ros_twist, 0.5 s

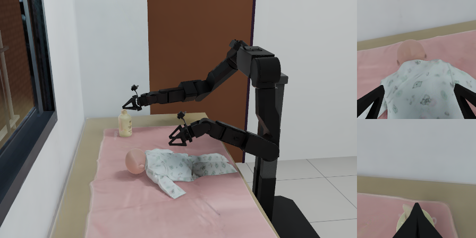R 660 -243 174, 96 12 -27, 13 -99 0, 0. L 436 229 161, 91 -5 -40, -11 -99 -11, 99. Camera 583 1779 832, -11 -93 -34, -99 11 0

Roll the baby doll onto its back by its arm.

right_twist: {linear: {x: -0.069, y: 0.066, z: 0.097}, angular: {x: -0.02, y: 0.07, z: 0.26}}
right_gripper: {position: 0.017}
left_twist: {linear: {x: -0.057, y: 0.012, z: 0.015}, angular: {x: 0.78, y: 0.31, z: -0.64}}
left_gripper: {position: 0.099}
